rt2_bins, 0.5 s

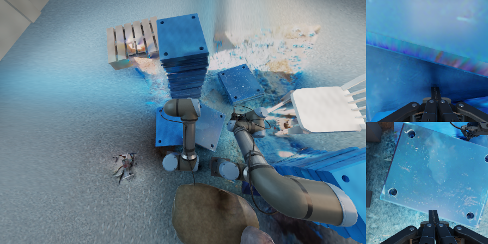R 377 -251 386, -2 37 -93, 100 4 0, 1. L 588 137 79, 1 0 -100, -100 1 -1, 0. Camera 75 74 1317, 29 9 -95, 12 -99 -6

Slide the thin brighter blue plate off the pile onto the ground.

0 128 128 128 128 128 128 255 126 129 129 128 128 128 254
